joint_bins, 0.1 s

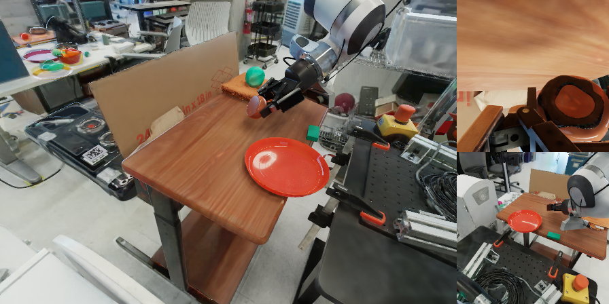R joints -13 34 0 -123 92 128 -139, 589 29 62, 42 71 -56, -77 61 19, 60. Camera 381 510 347, 39 -66 -64, -83 -56 6

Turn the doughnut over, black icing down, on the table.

128 131 128 130 128 128 123 57
